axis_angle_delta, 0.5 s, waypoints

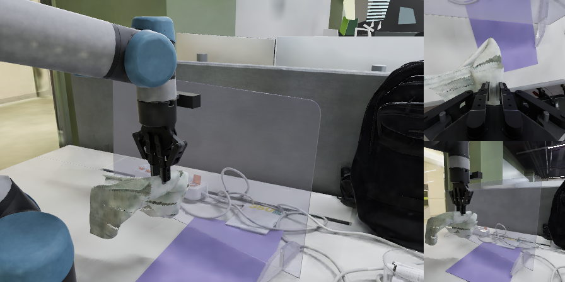R 316 -8 255, 0 0 -100, -20 -98 0, 15. Camera -283 -409 555, 86 41 -31, 43 -90 0

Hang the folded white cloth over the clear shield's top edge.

position: 4.6 -2.0 9.2; rotation: 0.19 0.01 -0.98 5.4; gripper: 0.0
